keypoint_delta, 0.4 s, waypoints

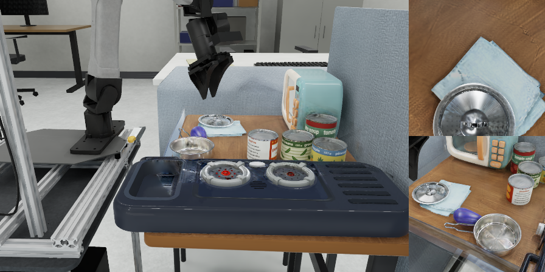R 9 246 931, 32 88 -34, -69 -3 -73, 35. Camera 329, 0 37 93, 100 0 0

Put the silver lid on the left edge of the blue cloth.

R492483504502500502501502502
